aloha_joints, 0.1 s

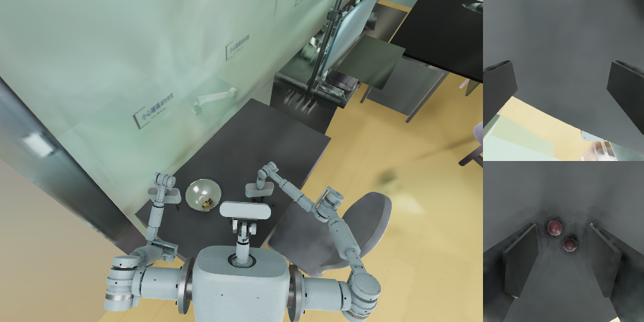R joints 19 92 19 -46 57 84 36, 564 -80 27, 1 0 -100, 17 -99 0, 45. L joints -155 -89 101 -112 -6 132 -15, 443 415 110, -4 0 -100, 1 -100 0, 88. Camera -125 16 1444, 56 1 -83, 6 -100 3
[-2.702, -1.559, 1.765, -1.953, -0.107, 2.312, -0.263, 1.00, 0.334, 1.613, 0.331, -0.796, 0.992, 1.470, 0.620, 0.51]

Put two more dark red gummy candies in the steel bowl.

[-2.702, -1.559, 1.765, -1.953, -0.107, 2.312, -0.263, 0.99, 0.323, 1.622, 0.327, -0.772, 0.983, 1.454, 0.610, 0.43]
